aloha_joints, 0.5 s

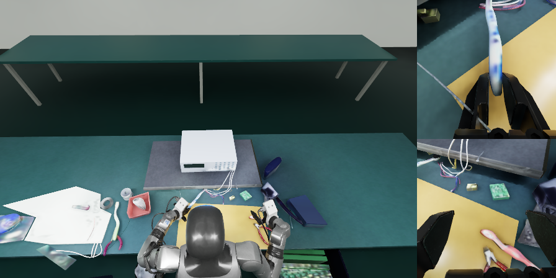R joints 3 -26 -41 -29 5 52 64, 233 -271 154, 75 33 -56, 37 -93 -6, 82. L joints -20 43 -25 0 -26 26 -19, 298 100 34, 55 -56 -62, -70 -71 1, 14. Camera -127 14 1111, 66 -4 -75, -4 -100 1
[-0.342, 0.746, -0.435, 0.009, -0.454, 0.455, -0.324, 0.17, 0.048, -0.446, -0.713, -0.500, 0.082, 0.913, 1.125, 1.00]

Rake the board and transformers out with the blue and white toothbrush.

[-0.214, 0.843, -0.267, 0.097, -0.528, 0.319, -0.369, 0.00, 0.048, -0.446, -0.713, -0.500, 0.082, 0.913, 1.125, 1.00]
